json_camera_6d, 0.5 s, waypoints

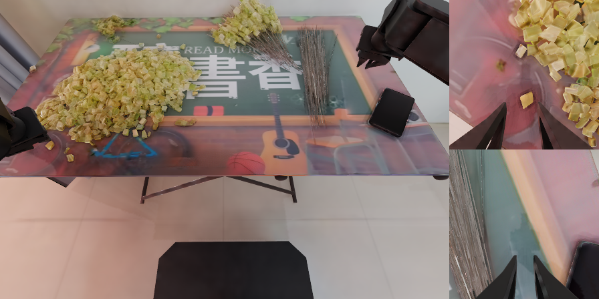R 391 -241 560, 14 18 97, 92 33 -20, 19. L -450 -20 481, -24 20 95, 81 -50 31, 36. Base. Camera 441, -1 -50 -87
{"right": {"position": [0.391, -0.241, 0.560], "rotation": [0.357, -0.926, 0.124, 0.923, 0.330, -0.196], "gripper": 0.019}, "left": {"position": [-0.450, -0.020, 0.481], "rotation": [-0.539, -0.841, 0.045, 0.808, -0.502, 0.309], "gripper": 0.036}, "base": [0.000, 0.000, 0.000]}

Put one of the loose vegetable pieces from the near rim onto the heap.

{"right": {"position": [0.391, -0.241, 0.560], "rotation": [0.357, -0.926, 0.123, 0.923, 0.330, -0.196], "gripper": 0.020}, "left": {"position": [-0.455, -0.021, 0.489], "rotation": [-0.547, -0.836, 0.042, 0.804, -0.511, 0.305], "gripper": 0.036}, "base": [0.000, 0.000, 0.000]}
